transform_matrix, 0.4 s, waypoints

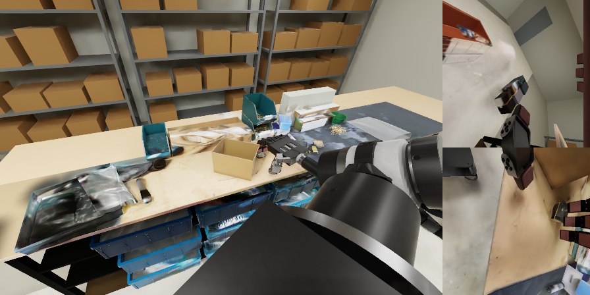R 382 -678 31, 70 52 -49, 43 -85 -30, 100, tips -32 88 164, 38 189 209, 28 218 187, 19 238 159. L 404 480 60, 94 -1 -34, -12 -94 -32, 122, tips -34 -91 164, 70 -223 214, 65 -250 189, 62 -267 155. Base. Head -44 38. Camera 89 -40 655, 56 -55 -61, -70 -72 1
right matrix: 0.573 0.432 0.697 0.382 0.004 -0.852 0.524 -0.678 0.820 -0.298 -0.489 0.031; gripper: 0.100; thumb: -0.032 0.088 0.164; index: 0.038 0.189 0.209; middle: 0.028 0.218 0.187; ring: 0.019 0.238 0.159
left matrix: 0.319 -0.124 0.939 0.404 -0.341 -0.940 -0.008 0.480 0.884 -0.318 -0.343 0.060; gripper: 0.122; thumb: -0.034 -0.091 0.164; index: 0.070 -0.223 0.214; middle: 0.065 -0.250 0.189; ring: 0.062 -0.267 0.155
base: 0.000 0.000 0.000
head: -0.766 0.663

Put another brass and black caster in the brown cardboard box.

right matrix: 0.573 0.401 0.715 0.378 -0.015 -0.867 0.498 -0.688 0.819 -0.297 -0.491 0.030; thumb: -0.032 0.088 0.163; index: 0.032 0.190 0.210
left matrix: 0.319 -0.124 0.940 0.404 -0.342 -0.940 -0.008 0.481 0.884 -0.318 -0.342 0.060
head: -0.763 0.663
